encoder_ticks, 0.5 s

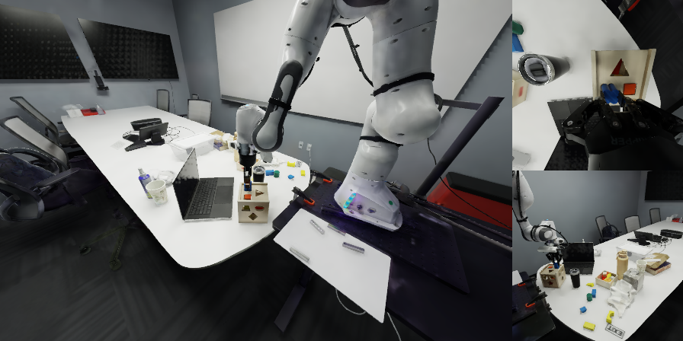R joints 22 19 3 -145 -7 164 -11, 406 195 167, 0 0 -100, -65 76 0, 35. Camera 1 611 610, 55 -64 -54, -75 -66 3
2293,2268,2077,394,1967,3917,1926,35

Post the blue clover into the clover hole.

2294,2286,2075,399,1964,3926,1927,0
